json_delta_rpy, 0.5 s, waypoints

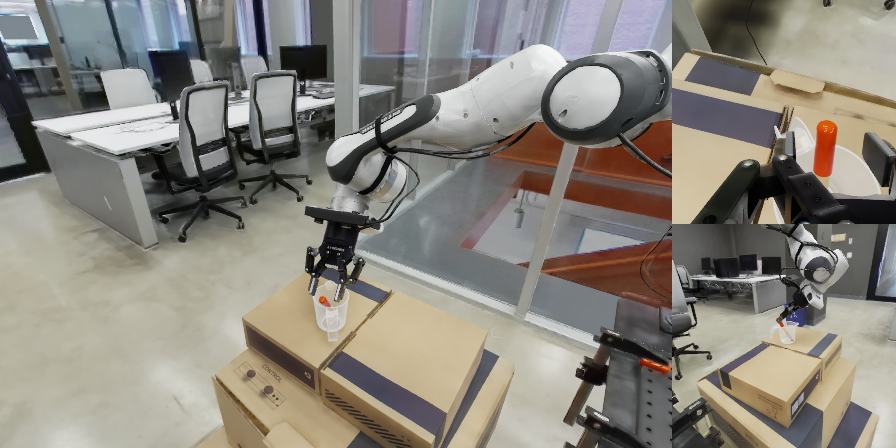R 694 83 118, -19 68 -71, 97 26 0, 51. Camera 291 544 613, 55 -69 -47, -79 -62 -2

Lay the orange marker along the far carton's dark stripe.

{"arm": {"position": {"x": 3.7, "y": -14.9, "z": 28.1}, "rotation": {"roll": 0.6, "pitch": 0.2, "yaw": 0.1}, "grip": 0.89}}
